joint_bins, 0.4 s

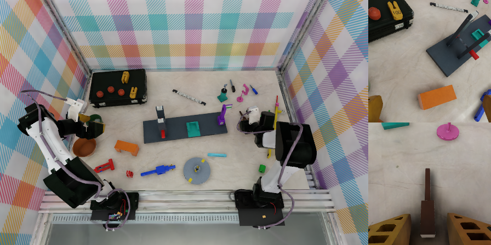R joints -8 100 28 33 -19 -15, 387 -307 17, 77 20 -60, 27 -96 1, 33. L joints 41 77 74 -81 50 63, 258 357 240, 55 -54 -64, -50 -82 26, 93. Camera -163 1 960, 50 1 -87, -1 -100 -1

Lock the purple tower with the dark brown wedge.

128 128 128 127 128 128 0 128 128 128 128 128 128 255
